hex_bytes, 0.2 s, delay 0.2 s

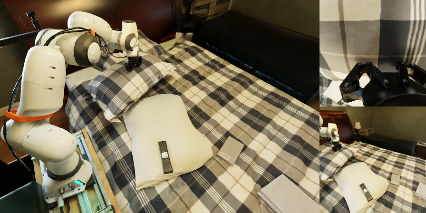R -179 703 958, -3 100 2, 64 1 77, 63. Camera 997, 0 75 66, 100 0 0

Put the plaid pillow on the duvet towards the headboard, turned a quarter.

97775787D7F57FB8DBBC3
